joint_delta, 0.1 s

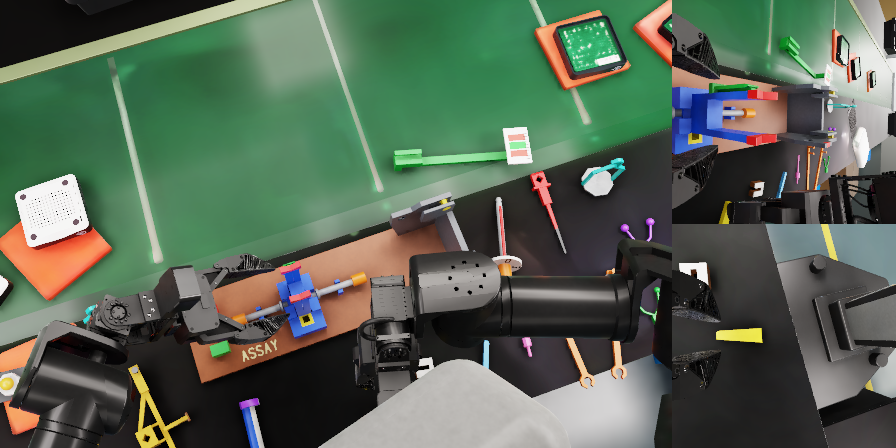R joints -35 -38 74 -112 35 -6 87, 206 -58 35, -26 7 -96, 27 96 -1, 28. L joints -16 44 -35 -98 16 10 -59, 376 49 115, -1 -87 -50, -100 0 2, 68. Camera 153 38 1142, 28 -9 -96, -32 -95 0

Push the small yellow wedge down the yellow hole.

R481498531504494512480499 L500500500500500500500501
